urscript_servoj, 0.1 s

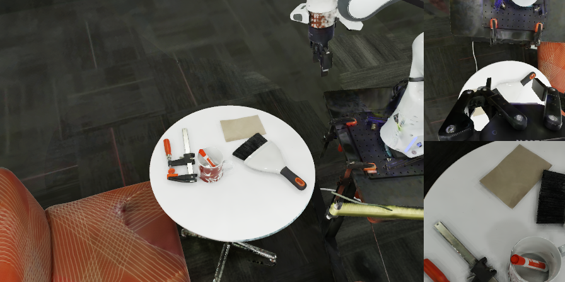R joints -4 -30 -16 -147 -5 109 -18, 316 -112 348, -16 9 -98, -2 100 10, 75. Camera 758 829 1173, -6 -63 -77, -99 10 -1
servoj([-0.0742, -0.5206, -0.2723, -2.5727, -0.0788, 1.8953, -0.3167])
rq_move(38)

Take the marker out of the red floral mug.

servoj([-0.0524, -0.4562, -0.2320, -2.5806, -0.0314, 2.0337, -0.1968])
rq_move(55)
